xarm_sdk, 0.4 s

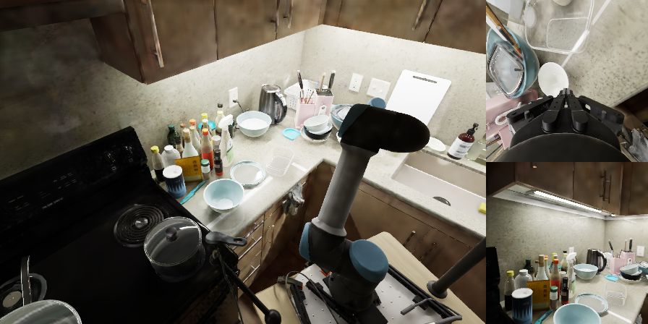R 587 -533 123, 38 -22 -90, -78 45 -44, 1. Camera -192 521 920, 69 -33 -65, -43 -90 0
arm.set_servo_cartesian([586.6, -532.9, 122.7, -153.7, 0.0, -120.0])
arm.set_gripper_position(14)

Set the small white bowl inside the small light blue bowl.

arm.set_servo_cartesian([596.1, -543.4, 87.7, -154.1, 0.0, -120.0])
arm.set_gripper_position(347)
